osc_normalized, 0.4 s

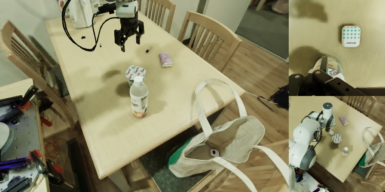R 613 152 148, -1 0 -100, 97 23 -1, 87. Camera 358 -423 556, 31 54 -78, 87 -50 0

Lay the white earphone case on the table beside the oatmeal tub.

[0.002, 0.001, 0.002, 0.000, 0.000, 0.000, -1.00]
